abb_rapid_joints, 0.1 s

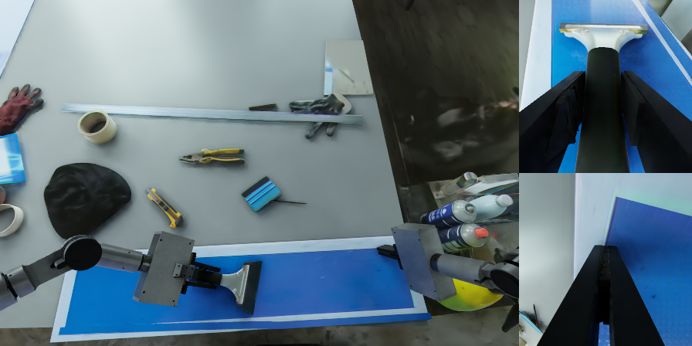R joints 140 -80 -90 -89 25 102 104, 436 -207 18, 27 18 -94, -91 -25 -31, 0. L joints 29 36 -19 -85 -132 44 86, 372 240 26, -14 -73 -67, -98 18 1, 30. Camera 346 119 727, 40 0 -92, 0 -100 0
T_ROB_R: MoveAbsJ [139.6,-79.6,-90.2,-89.3,24.9,102.4,104.2], vmax, fine, tool0;
T_ROB_R: g_MoveTo 0.0;
T_ROB_L: MoveAbsJ [29.3,36.0,-19.3,-85.1,-132.2,44.5,86.1], vmax, fine, tool0;
T_ROB_L: g_MoveTo 29.8;

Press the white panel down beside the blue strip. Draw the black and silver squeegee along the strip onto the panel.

T_ROB_L: MoveAbsJ [29.4,36.0,-19.3,-85.0,-132.1,44.4,86.2], vmax, fine, tool0;
T_ROB_L: g_MoveTo 53.3;
